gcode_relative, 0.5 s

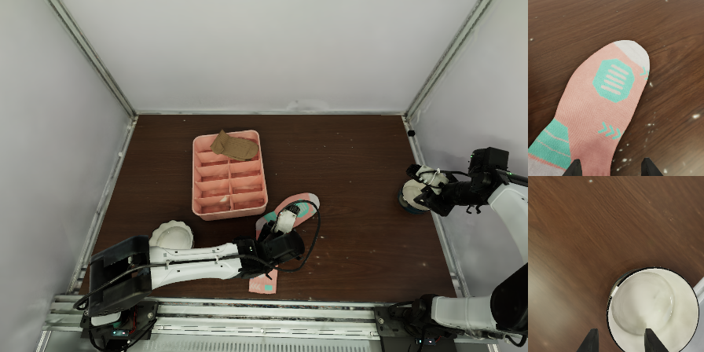R 323 -456 123, 36 22 -91, 73 -68 12, 35. L 237 -62 66, 65 -35 -68, -49 -87 -1, 43. Camera 2 -19 820, 48 3 -88, 2 -100 -2

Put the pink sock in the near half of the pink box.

T1 G91 G1 X0.3 Y-0.2 Z0.6 A0.3 B0.1 C-0.1 S35.9
T2 G91 G1 X0.0 Y0.0 Z0.0 A0.0 B0.0 C0.0 S42.7
